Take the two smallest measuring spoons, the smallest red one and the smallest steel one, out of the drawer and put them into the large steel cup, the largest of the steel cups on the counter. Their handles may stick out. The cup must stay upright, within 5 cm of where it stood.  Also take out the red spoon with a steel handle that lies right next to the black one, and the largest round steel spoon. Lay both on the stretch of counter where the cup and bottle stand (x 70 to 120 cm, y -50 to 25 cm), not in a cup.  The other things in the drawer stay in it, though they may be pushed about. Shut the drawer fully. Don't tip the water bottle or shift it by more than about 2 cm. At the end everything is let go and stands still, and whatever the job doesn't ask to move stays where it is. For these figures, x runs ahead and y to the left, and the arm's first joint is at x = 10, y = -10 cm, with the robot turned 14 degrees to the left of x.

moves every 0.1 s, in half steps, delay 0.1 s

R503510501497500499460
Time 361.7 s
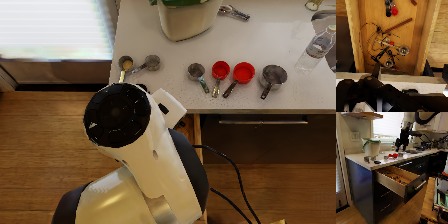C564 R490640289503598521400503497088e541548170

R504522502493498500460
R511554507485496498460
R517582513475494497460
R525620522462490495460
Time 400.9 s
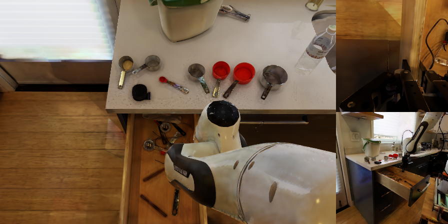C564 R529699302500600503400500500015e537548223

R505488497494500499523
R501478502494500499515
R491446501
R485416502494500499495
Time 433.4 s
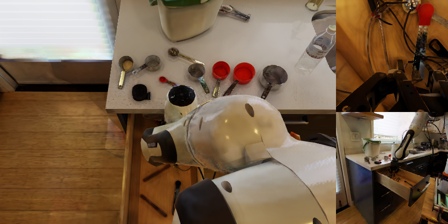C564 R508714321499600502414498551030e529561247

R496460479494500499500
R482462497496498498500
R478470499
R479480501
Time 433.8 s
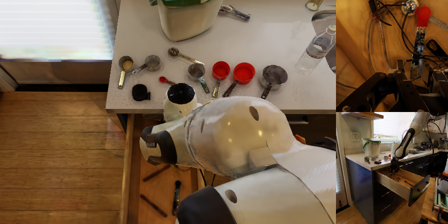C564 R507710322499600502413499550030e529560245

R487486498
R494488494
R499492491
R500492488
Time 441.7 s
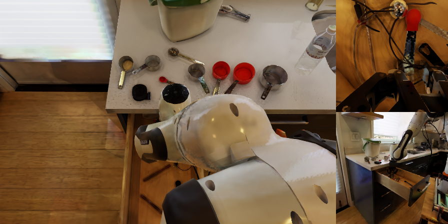C564 R504715322499600500414499550030e526563248

R506510499496502493500
R506510499497502495500
R506510499497502495470
R506510499497502495471
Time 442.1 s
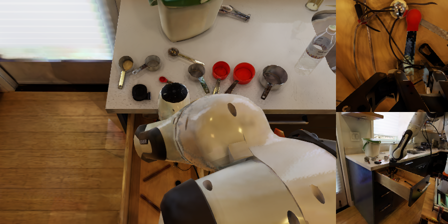C564 R504715322500600500414500550027e526563248

R505510497497502495472
R504508495497500495483
R504508495497500495484
R504508495497502495484
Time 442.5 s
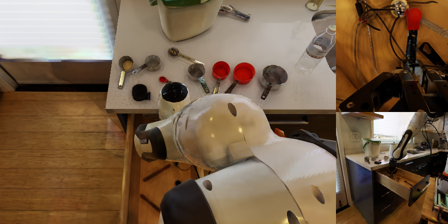C564 R504714323500600500414500550016e526563248

R504508495497502495484
R504508495
R504508495
R504508495
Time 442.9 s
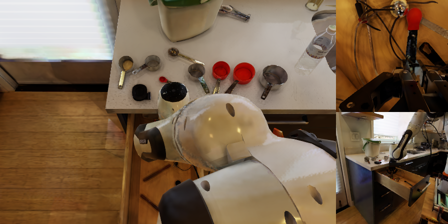C564 R504714323500600500414500550016e525563248

R504508495
R504508495
R504508495
R505500492
R504492491
R503470486499500498490
R505448481
R505432478
R506418475500500500490
R506422472
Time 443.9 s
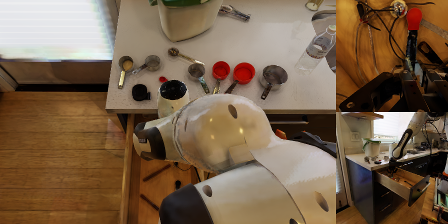C564 R504710323501600499414501550016e526561246

R505434471
R505452471
R506468472
R506476475
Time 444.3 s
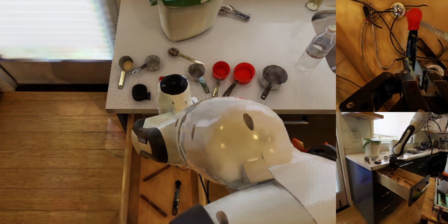C564 R504705322500600500414500550016e527558242

R504480476
R503478479
R503478482
R502478485
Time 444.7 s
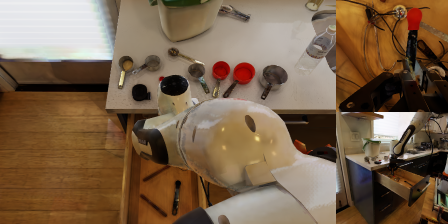C564 R504704320501600499414501550016e527557240

R502482487
R502490492
R502496496
R500502500
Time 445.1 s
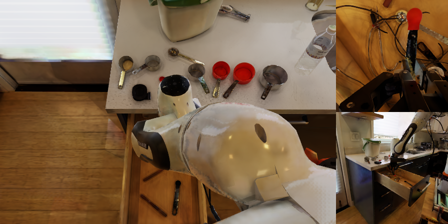C564 R504702319500600500413501550016e528556238

R499506503
R500506504
R500506504
R500506504
R500506504
R500506504
R500506504
R500504504
R499504506
R499502506
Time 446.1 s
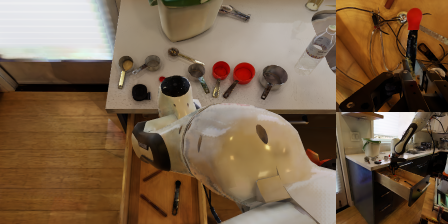C564 R505702318501600499414501550016e528556238

R497500507
R497500507
R497500507
R499500506
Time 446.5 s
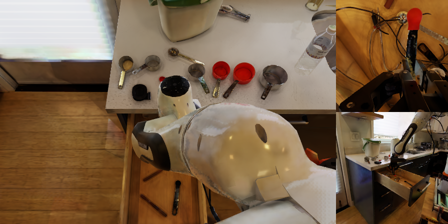C564 R504702318501600499414501550016e528556238

hold
hold
hold
hold
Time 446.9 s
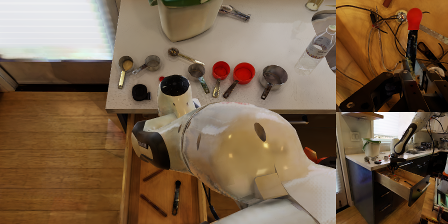C564 R504702319501600499414501551016e528556238

hold
R502488499503502501490
R502476499
R502442499
R502408499503502498490
R503366493505502497490
R504334488504504495490
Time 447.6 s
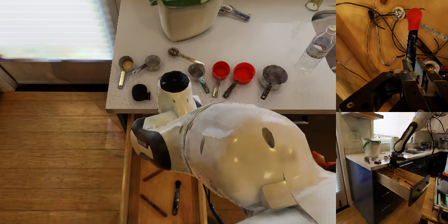C564 R504695321501600501414500551016e529553233

R512316485506504494490
R520310487507504493490
R547322499511506491490
R572336514513508490490
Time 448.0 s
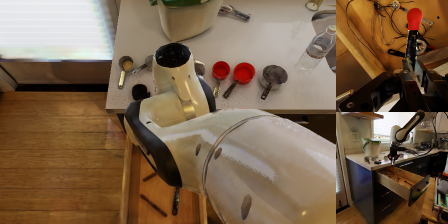C564 R506668323505600506415501553016e534547219

R611372535515512486490
R638402551517514485490
R657436563516514483490
R663458569516514483490
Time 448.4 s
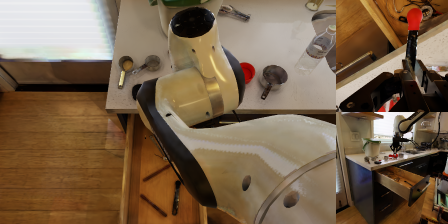C564 R525651332513598516419502559016e538545211

R661468577518514484490
R657472586521512485490
R655476594521512485490
R654476597520512483490
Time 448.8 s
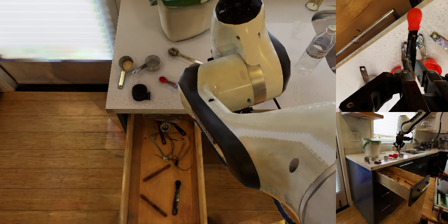C564 R552645343524594524424503565016e540546214

R657476601520512483490
R658476602523512484490
R656478603523512484490
R655480602521512485490
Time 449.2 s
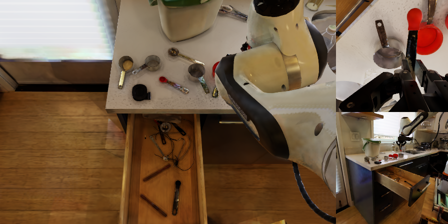C564 R577640356535588532429502571016e543548223

R635504593518510484490
R618524587517508485490
R579550566513504490490
R550564551508502495490
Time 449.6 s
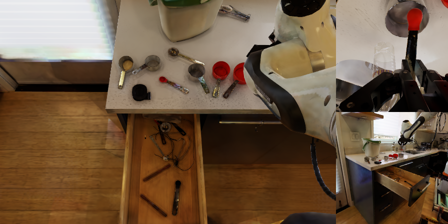C564 R597643367543582537433501575016e545552233

R524554535505500497490
R510538524
R503514517
R503498512
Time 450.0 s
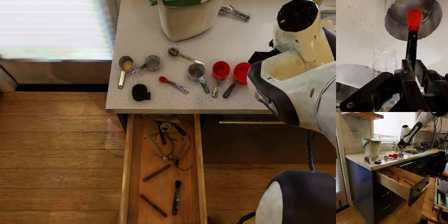C564 R600652370544582537434501575016e547556240

R503490508
R503488508
R501490506
R501490506
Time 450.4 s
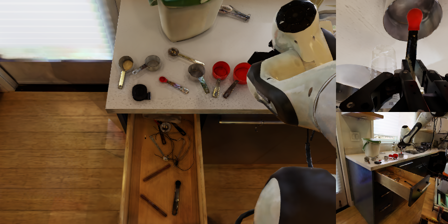C564 R600651370544581538434501575016e547556240

R500492504
R498496504
hold
hold
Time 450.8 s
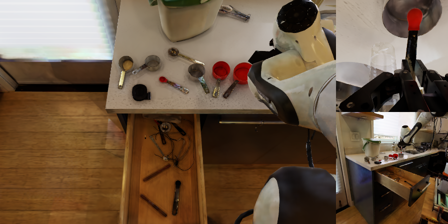C564 R600650371544581539433500575016e546556240

hold
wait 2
R501508502
R499516503
R499534506
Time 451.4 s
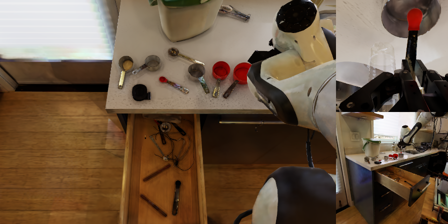C564 R600651371544581539433500575016e546557241

R498550508
R499558506
R500560504
R499546503
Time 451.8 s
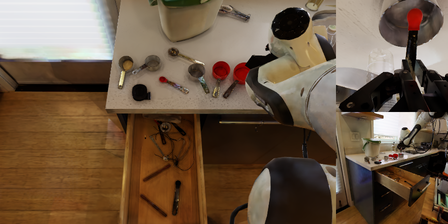C564 R600658372544581539433501574016e546559244

R501532502
R500516500
R500506500
R500500500502502499514
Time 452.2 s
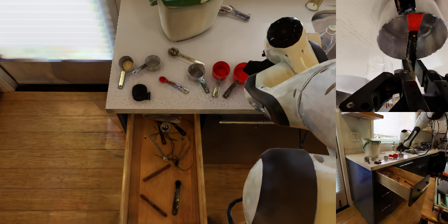C564 R600662372544581539433501574016e546560246

R500500500500502500511
R500500500501502502511
hold
hold
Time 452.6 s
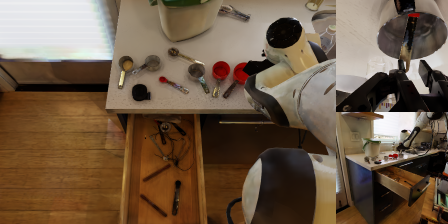C564 R600662372544581539433501574028e546560246

hold
hold
hold
hold
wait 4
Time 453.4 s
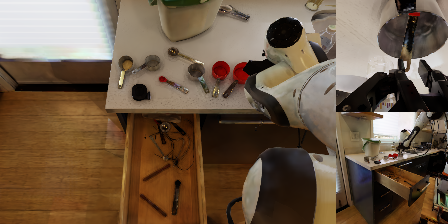C564 R600662372544581539434500575028e546560246

R496500500
R496500500
hold
hold
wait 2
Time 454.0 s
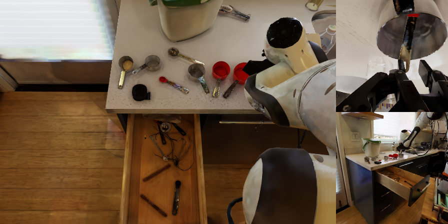C564 R600662372544581539434500575028e546560246

hold
R495490496
R490482492
R477454479
R465428466
R426424438492488498500
R391432412484478501500
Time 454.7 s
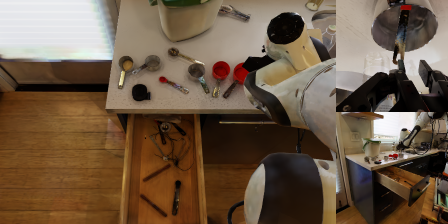C564 R596655373543580541433498574028e545557241

R354464390475462501506
R334492377469450503506
R326514370466442502505
R327524369463438502500
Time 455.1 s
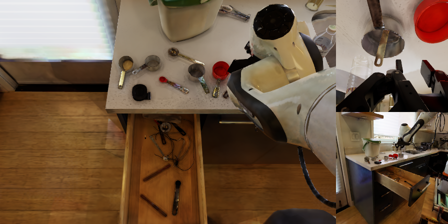C564 R573651363533585541418505557034e542551230

R330526370463436502500
R332524373463436502500
R333522375463436502500
R335522379465434501500
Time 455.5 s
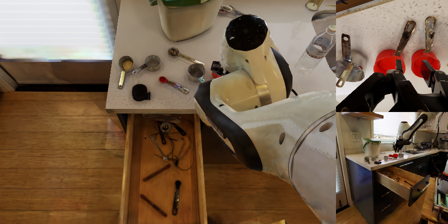C564 R546654349519592535404510526034e540547220

R336520380465434501500
R340522383465434501500
R344526385465434501500
R346530388466436502500
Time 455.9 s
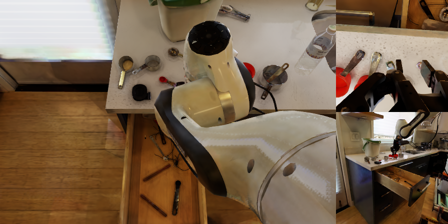C564 R519658335508597524401510491034e537546214

R359552397468440501500
R370572404469442500500
R400606423474450500500
R423636440476458499500
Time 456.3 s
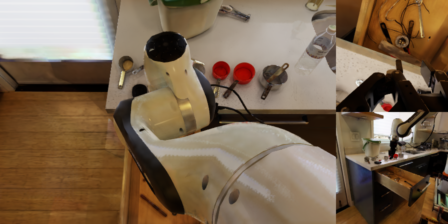C564 R496665321501599511408505460034e533547216

R457656461481468500491
R476666480486476500491
R492662491490482499493
R499654494493486500500
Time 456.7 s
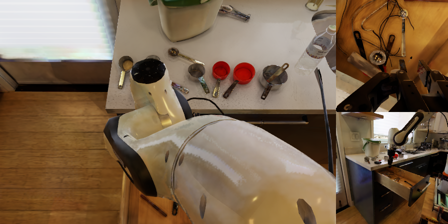C564 R490687317500600503415502448024e528551228

R501628497496490500500
R500606500496492500500
R502574503497494499500
R500550507
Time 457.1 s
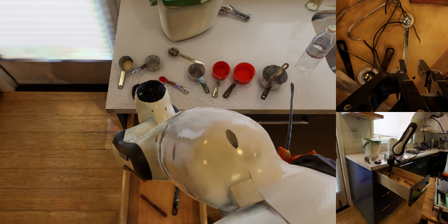C564 R490705315500600500417500444024e524557239

R500528507
R500514504
R502508503
R501506502
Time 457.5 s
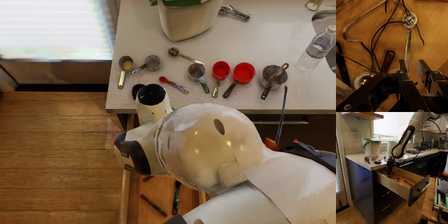C564 R490708316500600500417500444024e523559242

R503506501
R503506501
R503506501
R503504501
R503504501
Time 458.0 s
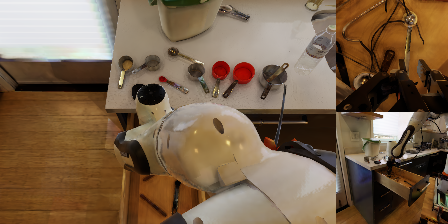C564 R490708316500600500418500443024e523560242

hold
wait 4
R501510502
R499520503
R498526504
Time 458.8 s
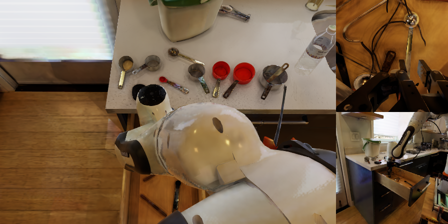C564 R490709316500600500418500443024e523560243

R496530505
R496526505
R498520504
R499516503
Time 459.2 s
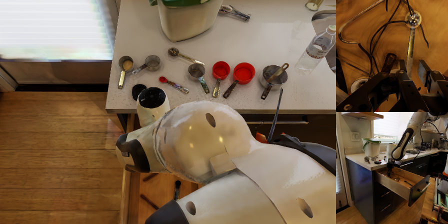C564 R490713317500600500418500443024e522562245

R499512503
R498510501
R498510501
R498508501
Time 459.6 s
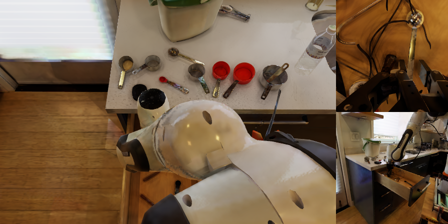C564 R490715317500600500418500443024e521563246

R500508500
R500508500
R500508500
R500508500
R500508500
R500508500500500500475
R500508500500500500475
R499508498500500500478
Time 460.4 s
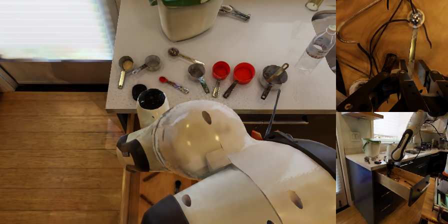C564 R490714317500600501418500443013e521563247

R496502493498500501488
R496502493498500501492
R496502493498500501492
R496502493498500501492
R496502493
R496502493
R496502493
R496502493
R496502493
R496502493
R496494493
R496486493
R496464493
R496440493
R497424492
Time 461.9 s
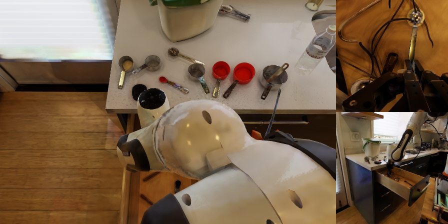C564 R490714318500600501418501443008e522562246

R498410489
R499416484
R500428481
R501448478
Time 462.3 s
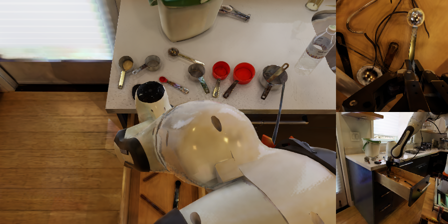C564 R489706320500600502418501443008e523560243

R502462477
R504472476
R504474476
R504474476
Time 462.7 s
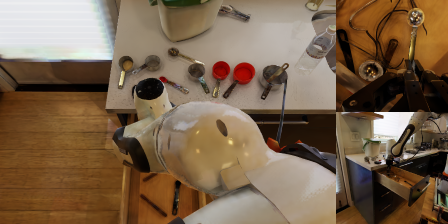C564 R489705320500600502418501442008e523559241

R504474476
R503474479
R504478483
R503486489
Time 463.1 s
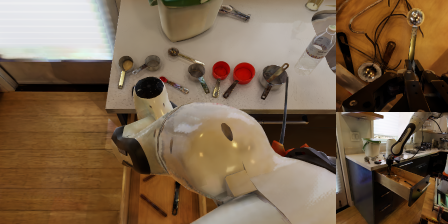C564 R489702318500600500418500443008e524557239

R500496493
hold
R498506501
R498506504
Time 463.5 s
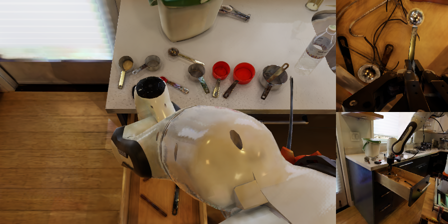C564 R490701316500600500418500443008e525556238

R499504506
R499504506
R499504506
R499504506
R499504506
R499504506
R497504507
R497504507
R497504507
R497504507
R497502507
R498502504
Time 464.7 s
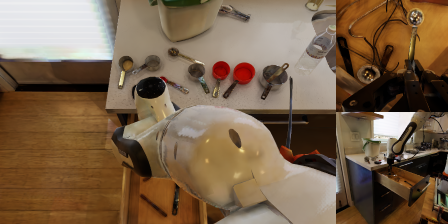C564 R490701316500600500418500443008e525556238

R498500504
hold
hold
hold
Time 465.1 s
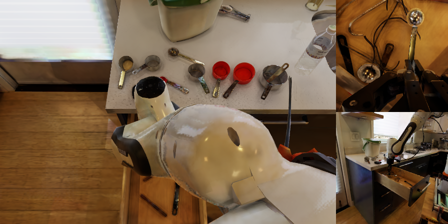C564 R489701317499600500418500443008e525556238

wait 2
R501488497
R501478497
R501444497502502499492
R502412496503502501492
R504370491504504500492
R505338485504506500492
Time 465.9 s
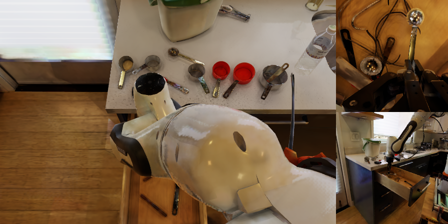C564 R489694319499600503418500443008e526554233

R514320484506508501492
R523314484506510501492
R552324496508514502492
R577338511509516504492
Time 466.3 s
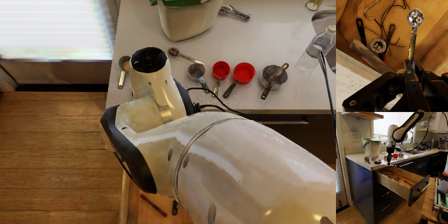C564 R490669321497600508417502445008e531548220

R615372530513518506492
R639400546514518508492
R660434556516518507492
R664456563517518508492
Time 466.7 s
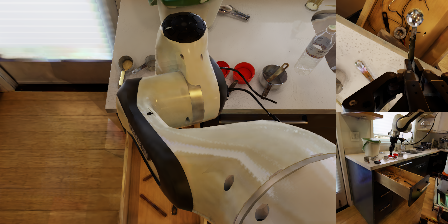C564 R508651330495598517412503453008e537545210

R664468570520518509492
R660472575520518509492
R657474579520518509492
R657474586521518508492
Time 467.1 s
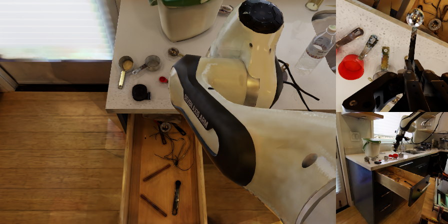C564 R534646341492596529407504463008e540545211

R656478592521518508492
R658480595521516508492
R659480597521516508492
R661478600521516508492
